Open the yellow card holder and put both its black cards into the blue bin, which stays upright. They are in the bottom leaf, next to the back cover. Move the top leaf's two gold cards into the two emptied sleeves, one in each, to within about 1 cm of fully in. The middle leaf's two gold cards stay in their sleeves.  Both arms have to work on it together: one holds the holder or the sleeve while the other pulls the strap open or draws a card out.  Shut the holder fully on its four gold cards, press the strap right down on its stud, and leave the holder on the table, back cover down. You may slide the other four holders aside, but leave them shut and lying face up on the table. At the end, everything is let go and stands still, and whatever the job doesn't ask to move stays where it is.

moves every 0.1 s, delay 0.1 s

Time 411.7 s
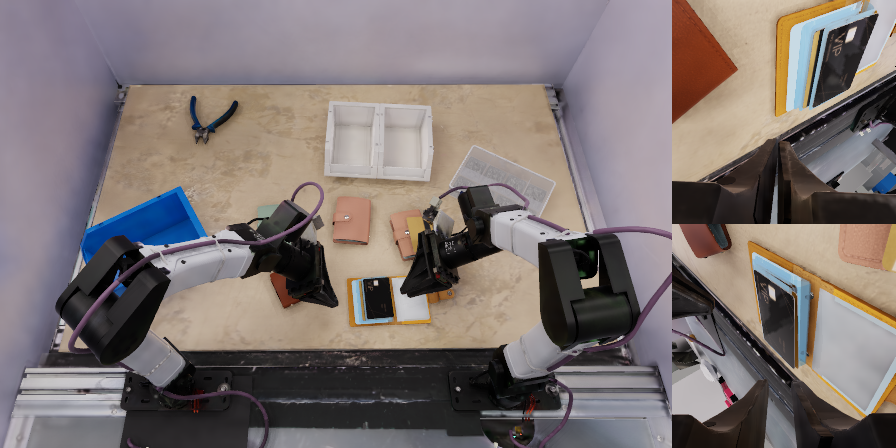C561 R533729336421561490561579500016 L501731331561579499579439505000

R488508506504499504500 L540487512506498494500
R489508505502500502500 L538488510505498494500
R490508502 L532488509505499494500
R493506501 L527490509505499494500
R495505501 L524490509505499494500
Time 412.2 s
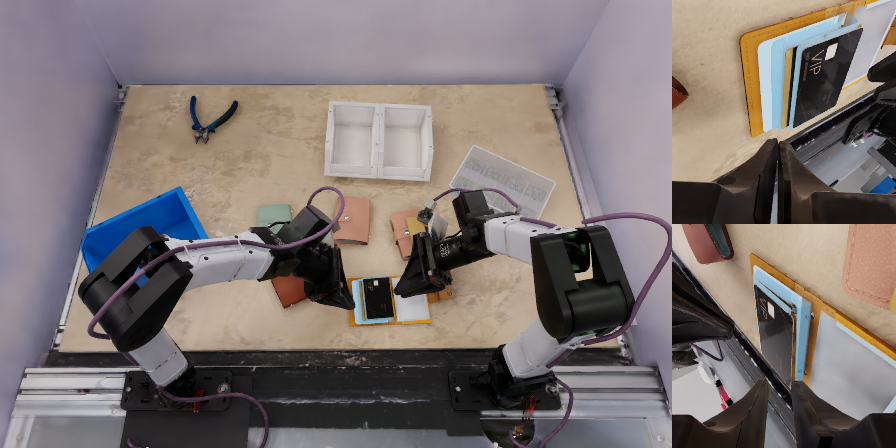C561 R530731337419558492558582504016 L509733331561579500579439506000

R496504501 L523491508505500495500
R497503500 L522492508504500495500
R497503499 L522493508504500495500
R497503498 L521491508505500494500
R497503499 L520488508505500494500
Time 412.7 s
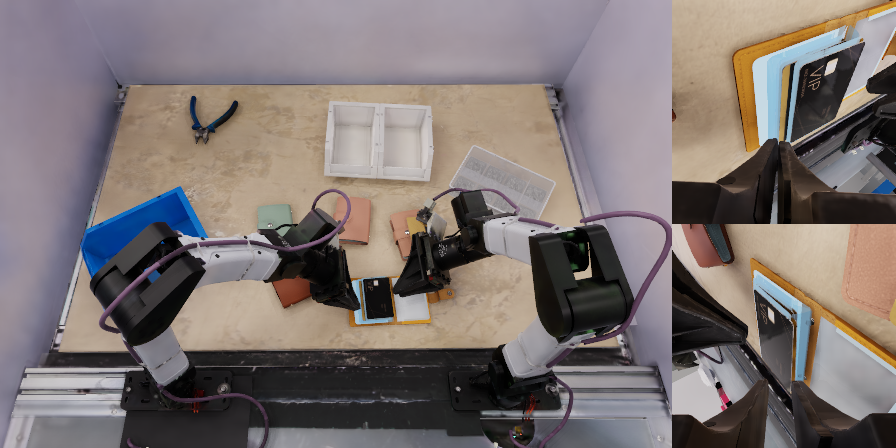C561 R530732338419558493558582504016 L512736332561579501579439507000

R498502499 L519486507505501494500
L517486506504501494500
L516487506504501495500
L516486506504501495500
L516486506504501495500
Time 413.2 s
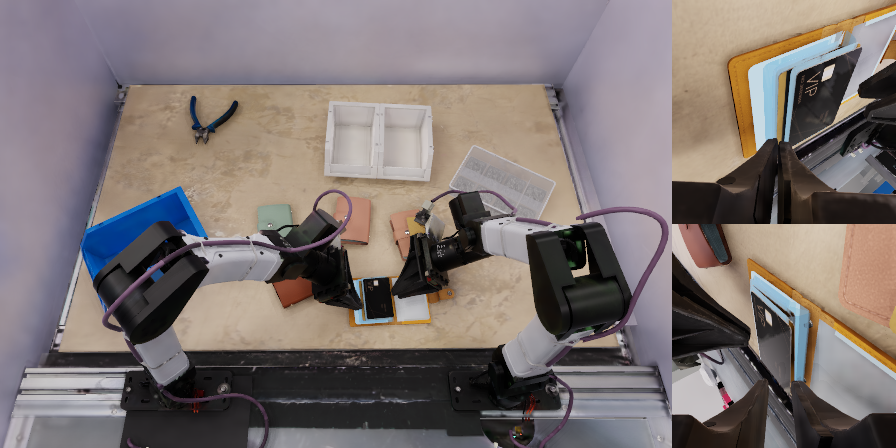C561 R529733338419558492558582502016 L513736332562579501579439507000

L514487505504501495500
L509492504503500496500
L503497502
hold
hold
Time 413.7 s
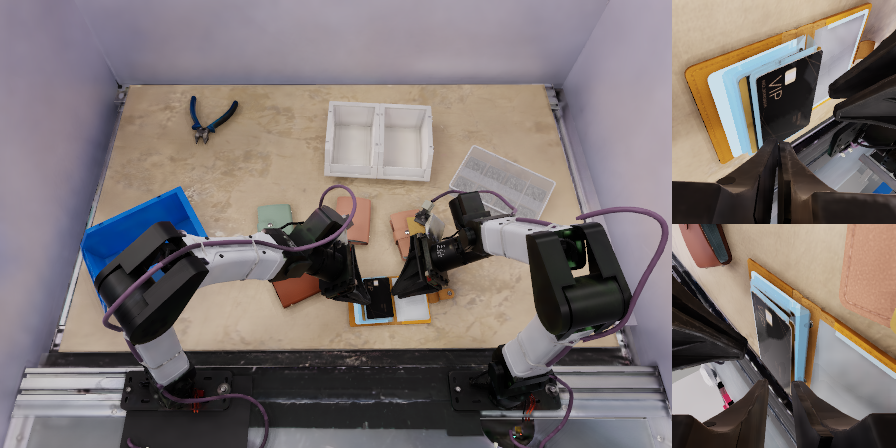C561 R529733338419558492558582502016 L517732334565576504576435504000

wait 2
L498501499
L499500499
L499501499
L499501499
L499500499
L499500499
L499500498
L499500499
L499501499
L499500499
L499500499
L499500499
R499501500 L497503499
R498502500 L496506499499499501500
R498502500 L495506499
R498503501 L496508500
R497504503501500501500 L497508501
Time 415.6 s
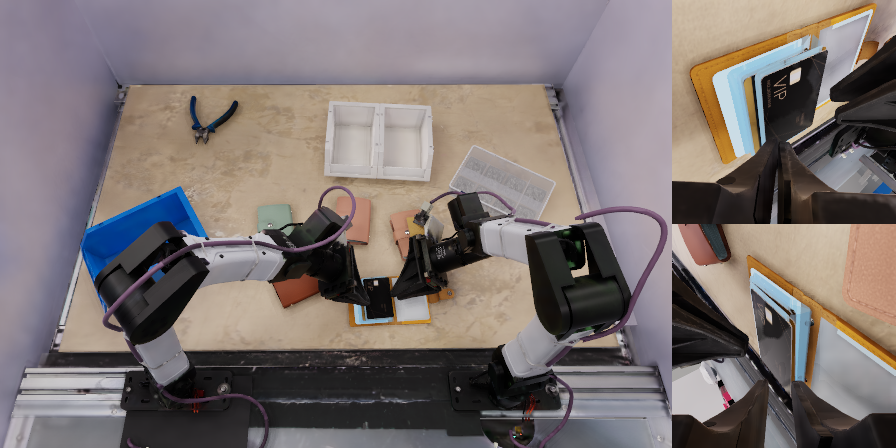C561 R529733337419558491558582502016 L516733334565576504576435504000

R498503503 L498509502
R498503503 L498510502
R499503503 L498509502
R499503503 L498509501
R499503502 L497509501
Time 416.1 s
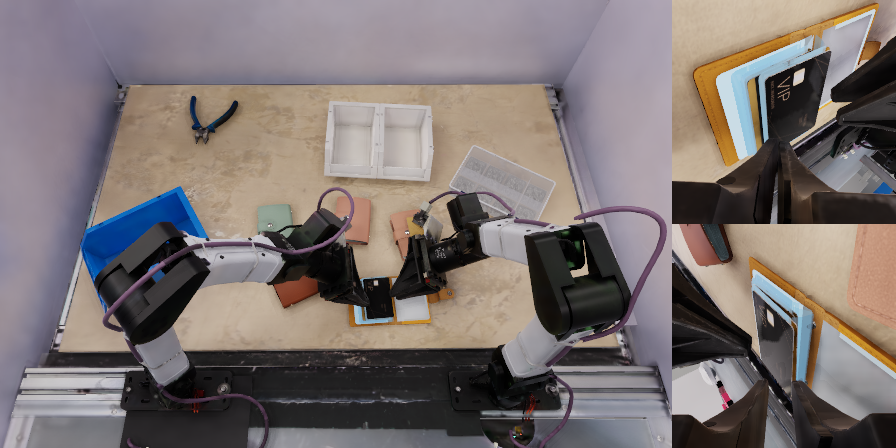C561 R528733337418557492557582503016 L516734334566575504575434504000

R499503502 L497509501
R499503502 L497509501
R500502502 L497509501
L498508500
L498506500
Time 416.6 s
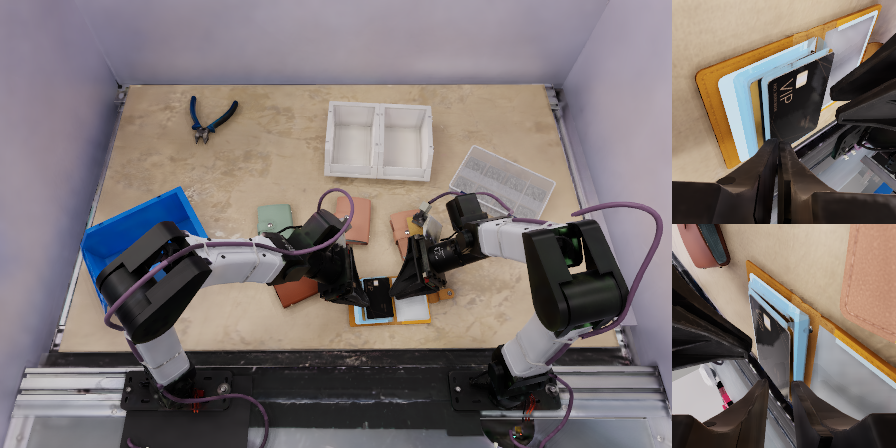C561 R528734337418557491557582503016 L516735333565576504576435504000

L499502501
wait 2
R500500501 L499502500
R499500500 L500503500
R498500500 L500504500
R498501500 L500505500
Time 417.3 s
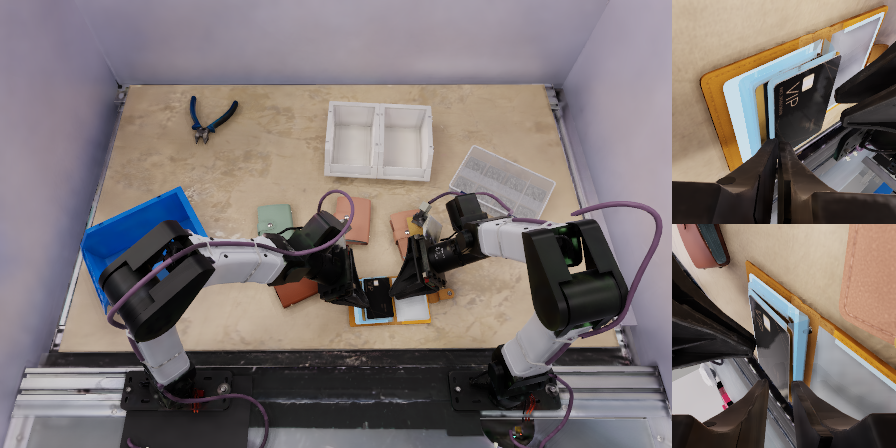C561 R528734337418557492557582503016 L516736333565576504575434504000

R498501500 L499505500
R498501499 L498505499
R499501499 L497505499
R499501498 L497505499
L497504499
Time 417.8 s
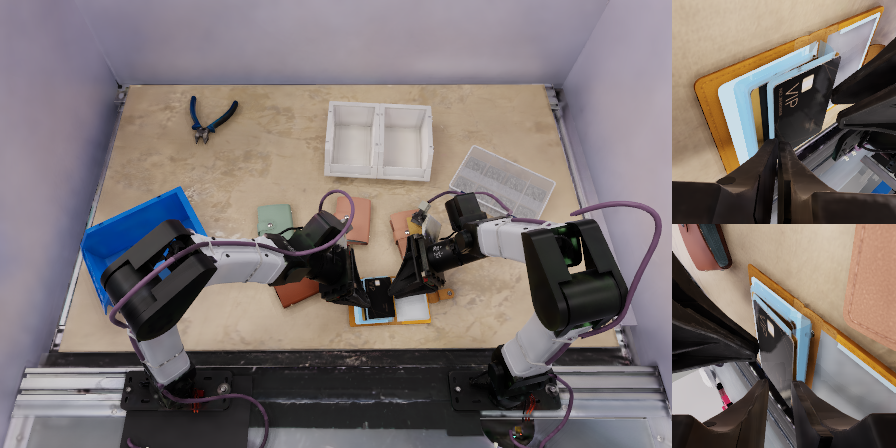C561 R528734338418557492557582503016 L517736334566575504575434504000

L497504499
L497504499
L497504499
L498504499
L498504498
L498504498
R501501500 L498503499
R501502501 L498503498
L498504498
L498504498
L498503498
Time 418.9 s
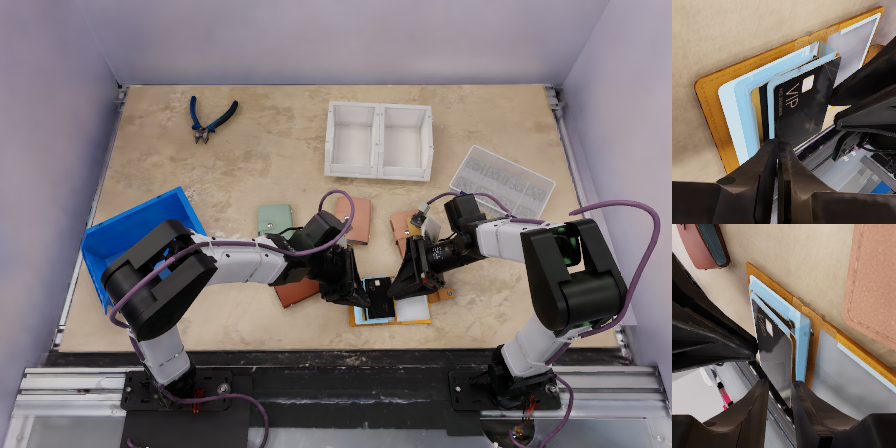C561 R528734337418557491557582503016 L517736334566575504575434504000

L498503499
L498504498
L498504498
L498504498
L498503498
L498503499
L498503498
L498503498
R499501500 L498503498
L498504498
R498501500 L498503498
R499502500 L498503498
R498502499 L498503499
R498502499 L498503499
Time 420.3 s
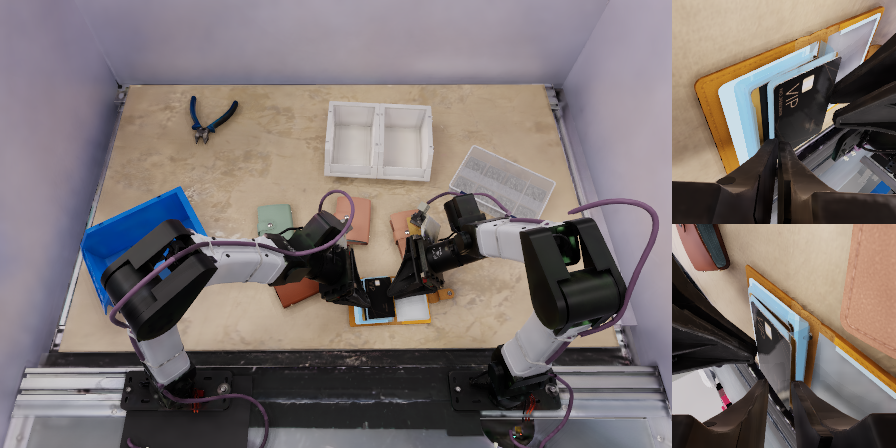C561 R527735338418557492557582503016 L517736334566575504575434504000

R499502498 L498503498
R499501498 L498503498
R499501498 L498503498
R499501498 L498503498
L498503498
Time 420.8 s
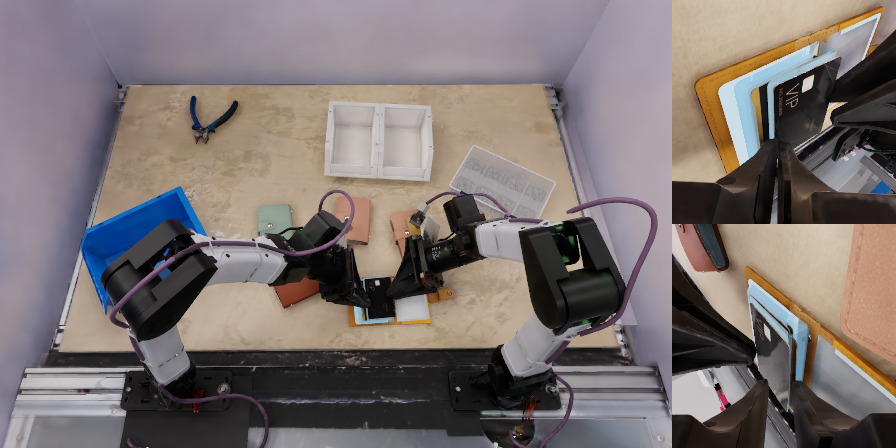C561 R527735338418557492556582504016 L517736334566575504575434504000

L498503498
L498503499
L498503498
L498503499
L498503499
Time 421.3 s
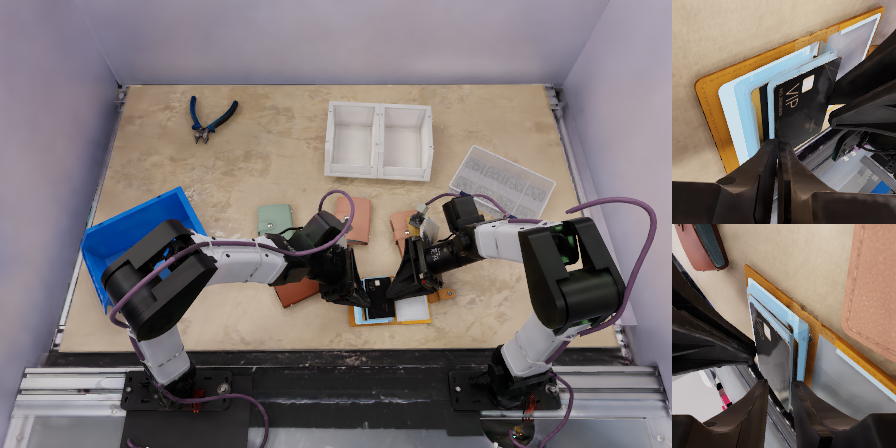C561 R527735337418557492556582503016 L517736334566575504575434504000

R499499500 L498503498
L498503498
R498498500 L498503498
R498496500 L498503498
R498494501501500499500 L498503499
R498492501 L498503498
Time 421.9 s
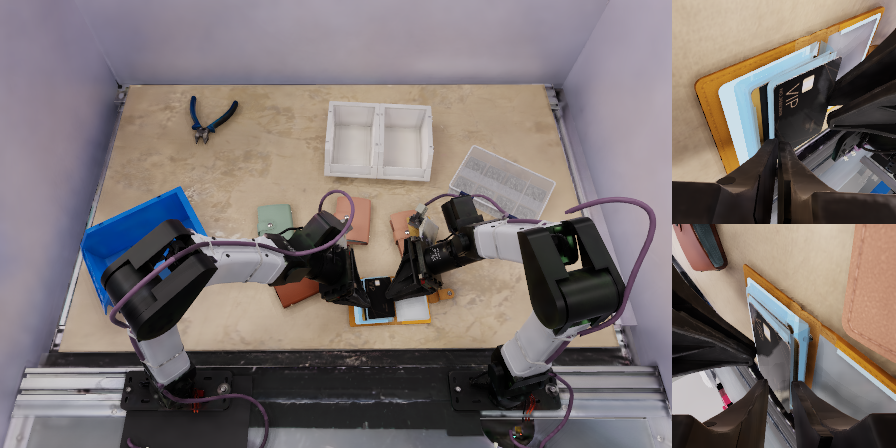C561 R527735337418557491557582502016 L517736334566575504575434504000

R498490501 L498503498
R498488502 L498503499
R497485502501500502500 L498503499
R496483502501500505500 L498503498
R496481502501500508500 L498503498
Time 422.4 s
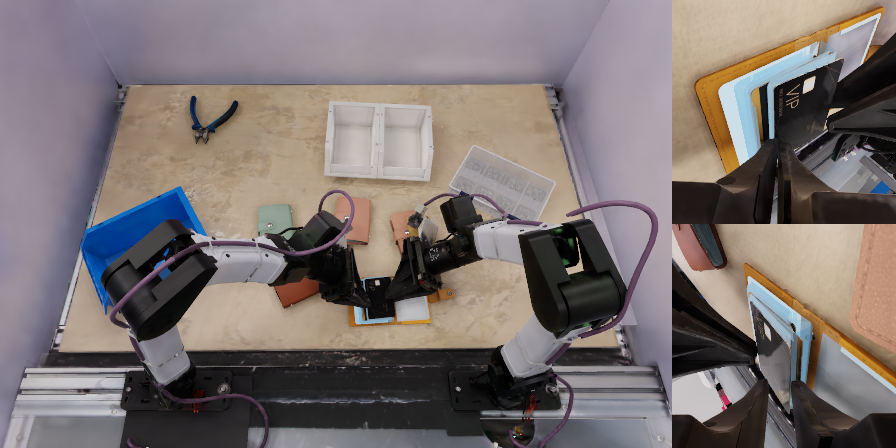C561 R526735337419558491558581502016 L517736334566575504575434504000

R495480502500500509500 L498503498
R495480502500500509500 L498503498
R494480501501499509500 L498503498
R494480501501499509500 L498503499
R494480501501499509500 L498503499
R494480501501499509500 L498503499
R494480501501499509500 L498503499
R494481501500499509500 L498503498
R495484500500499508500 L498503498
R497492501499500504500 L498503499
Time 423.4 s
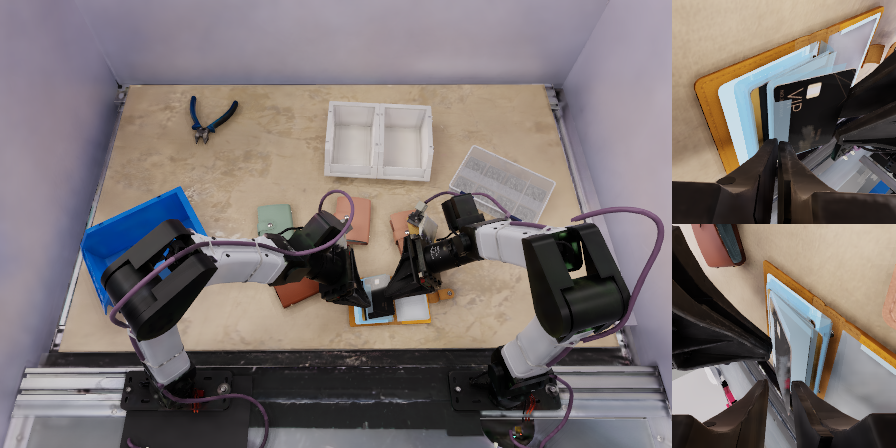C561 R525731337416553491553585503016 L517736334566575504575433505000

R499498502 L498504499
R501501502 L498504499
R501502503 L498504499
R501502503 L498503499
R501502503 L498503499
R501502503 L498504499
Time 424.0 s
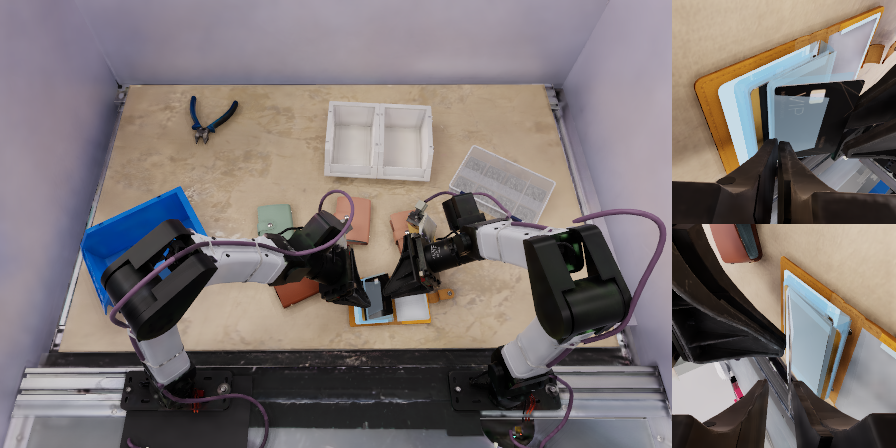C561 R525729336414550490550586502016 L517736333566575504575433505000

R501502502 L498504499
R501502502 L498503499
R500502502 L498504499
R500502502 L498503499
R500502502 L498503499
R500502501 L498503499
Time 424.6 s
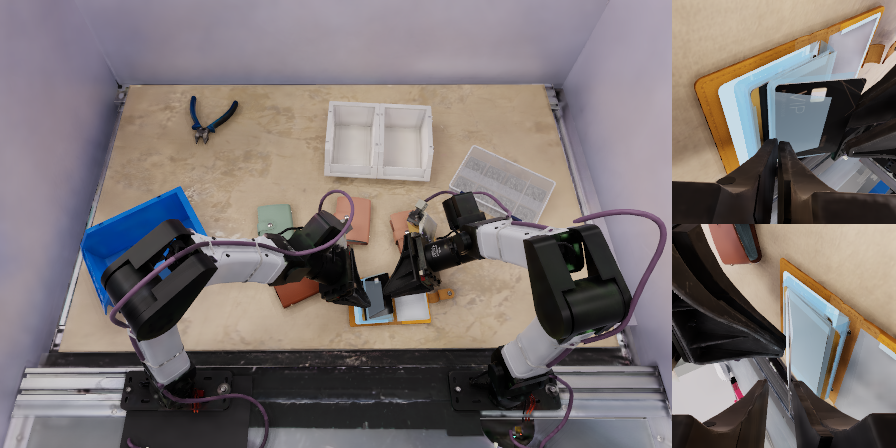C561 R525729337414551491551586502016 L517736333566575504575433505000

R500502500 L498503499
L498504499
L498504499
L498503499
L498503499
L498503499
L498503499
R501503499500499500492 L498503499
R502505499500499500492 L498504499
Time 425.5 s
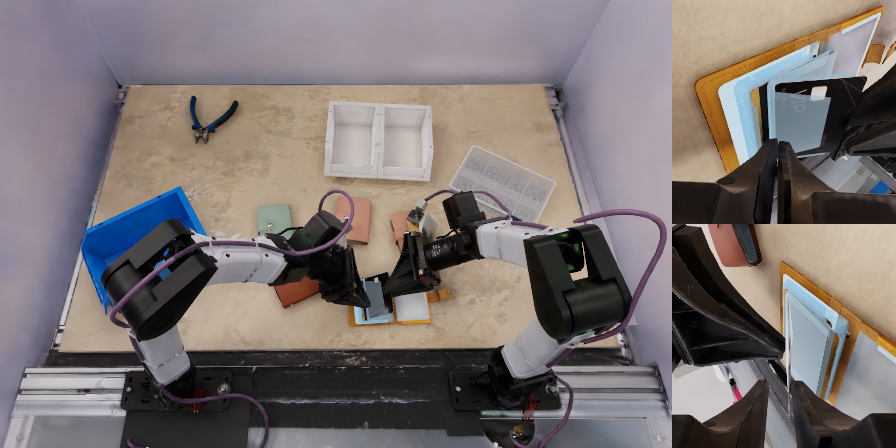C561 R525729337415551491551586503015 L517736334566575504575433505000

R503505499500499500486 L498503499
R503504498500499501492 L498503499
R502502498 L498503499
R501501498 L498503499
R501501498 L498504499
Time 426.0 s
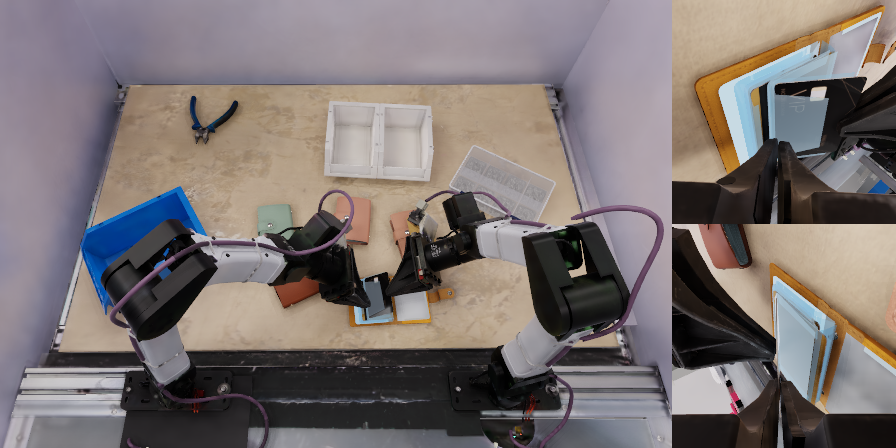C561 R525731337415553491552585503000 L517736334566575503574433505000

R501501498 L498504499
R501501498 L498504499
R501501498 L498503499
R501501498 L498503499
R501501498 L498503498
R501501498 L498503499
R501501498 L498503499
R501501498 L498503499
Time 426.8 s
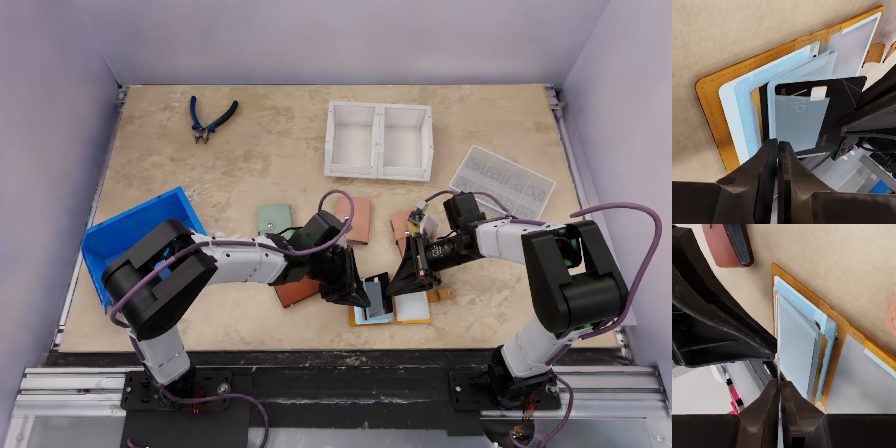C561 R525731337415551491551586503000 L517736334566575503574433505000

R501501498 L498503499
R501501498 L498503499
R501501498 L498503499
R501501498 L498503499
R500501498 L498503499
R500501498 L498503499
R500501498 L498503499
R500501498 L498503499
R500501498 L498503499
R500501498 L498503499
L498503499
L498503499
L498503499
R505498499 L498503499
R509495500 L498503499
R509496500 L498503499
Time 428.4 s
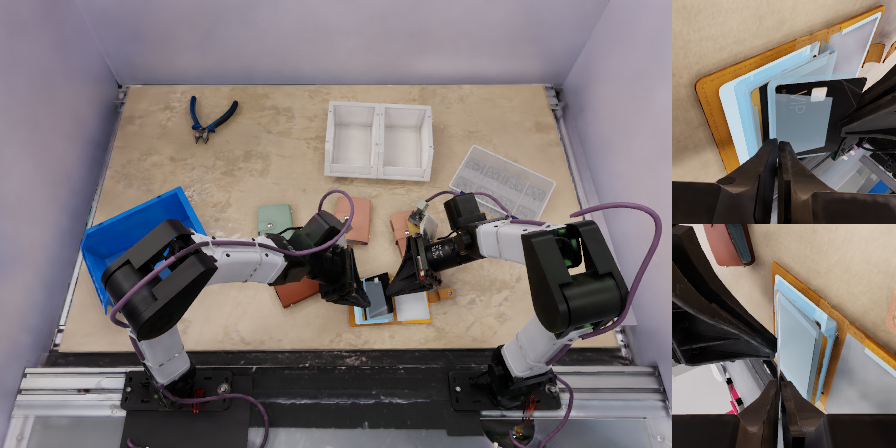C561 R526731337414551491550586503000 L517736334566575503574433505000

R506496501 L498503499
R503497503 L498503499
R502497504503499499500 L498503499
R501497505503500499500 L498503499
R501497505503500499500 L498503499
